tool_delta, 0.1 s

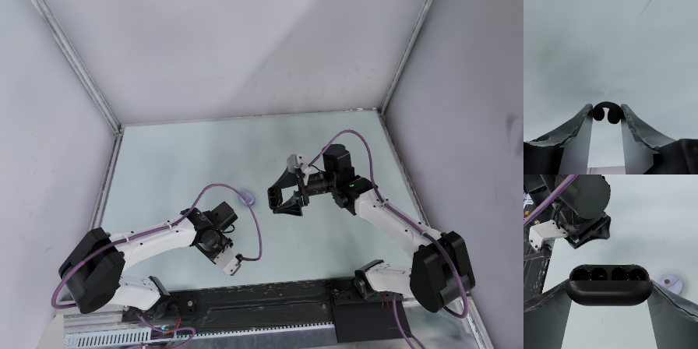R 25 726 408, -98 18 -9, -9 1 100, 68. L -186 911 358, 2 99 14, -65 12 -75, 26. Camera 956, -1 83 56, 100 2 0

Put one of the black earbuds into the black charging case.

R502496504501500500459 L497479480524508480493
